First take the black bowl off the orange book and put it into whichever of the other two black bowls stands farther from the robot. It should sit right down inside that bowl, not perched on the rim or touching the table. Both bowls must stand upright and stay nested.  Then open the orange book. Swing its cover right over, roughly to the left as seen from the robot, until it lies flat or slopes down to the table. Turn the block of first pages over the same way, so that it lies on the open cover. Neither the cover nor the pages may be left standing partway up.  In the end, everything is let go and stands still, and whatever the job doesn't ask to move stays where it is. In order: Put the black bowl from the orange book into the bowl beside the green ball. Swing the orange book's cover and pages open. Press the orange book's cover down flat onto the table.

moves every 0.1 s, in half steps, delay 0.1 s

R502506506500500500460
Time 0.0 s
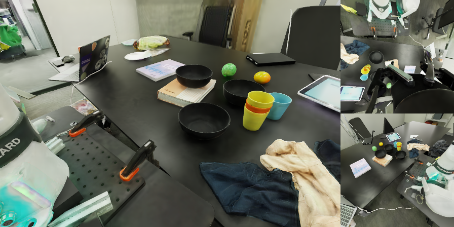C535 R479469372478596514426474562090e420408269

R504512512498500498460
R509532532498498494460
R513552550496496492465
R517566564494496490474
R519574568492494488484
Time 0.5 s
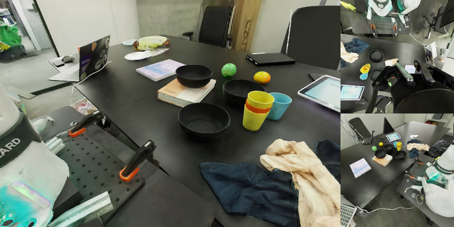C535 R480473376479597514425475562052e421407272

R521576570490496488494
R517554550492496490500
R517552550492498490500
R519550554492498488500
R521556562492498486500
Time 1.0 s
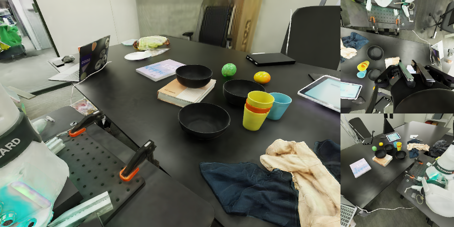C535 R482486386484598509422481560040e427404282

R517544552494498488500
R519548558492498490500
R523550562492498488500
R525556570492498488500
R519544560494498490500
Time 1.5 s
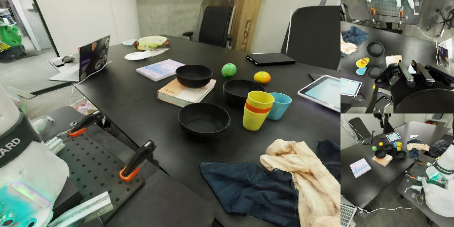C535 R485496395490599506420488559040e432403291

R519548562492498490500
R521550566492498488500
R523556572492496488500
R519544560494498490500
R519548562494498490500
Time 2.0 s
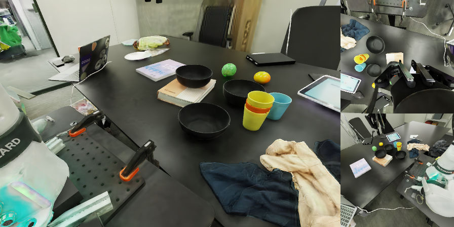C535 R488506405496600502418495557040e439404302

R523552566494498488500
R523558574492498488500
R519546562494498490500
R519550566494498490500
R521554568494498490500
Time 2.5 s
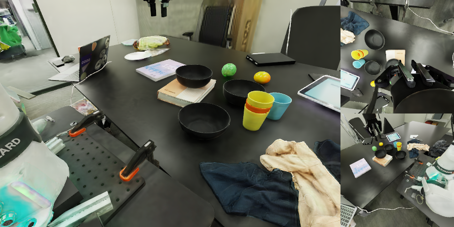C535 R491517415501600498417502556040e446407314

R523560574494498488500
R519548564494498490500
R519552566494498490500
R521554570494498490500
R523560576494498488500
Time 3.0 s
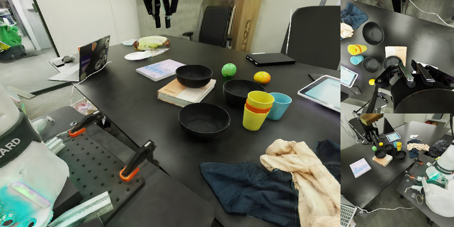C535 R494527424507600495416508554040e452412326

R519550564496498490500
R521554566494498490500
R525558568494498488500
R529562574494498486500
R525552560494500488500
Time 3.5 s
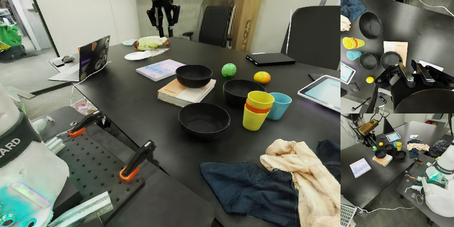C535 R496537435512599492415514551040e456420337

R527560556494500488500
R529566554492498488500
R533574555492498486500
R527558544494498488500
R527558536494500490500
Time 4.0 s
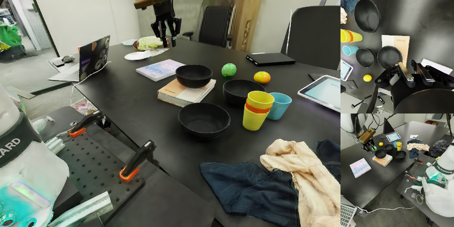C535 R499549443517598490415520549040e459429348

R524554526496500492500
R526550522498502494500
R524546518
R522540518
R518532514
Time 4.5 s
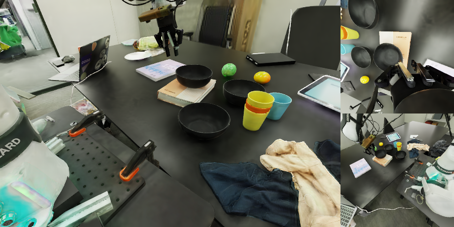C535 R502559446518598488415522549040e461437354

R516526512500500494500
R514522510500500494500
R514520508500500494500
R514518506
R514518506
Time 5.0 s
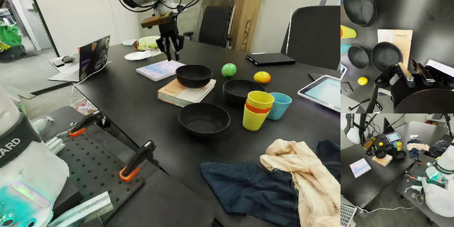C535 R503564447518598488415522549040e462440356

R512514506
R512510506
R510506508
R510502508
R510500508
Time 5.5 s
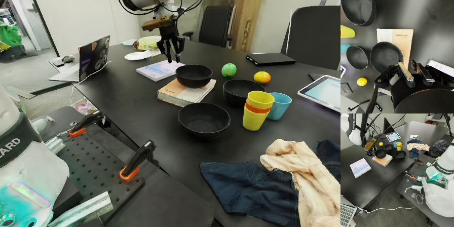C535 R503566447519597488415522549040e463441356

R508500506
R504502504
hold
hold
hold
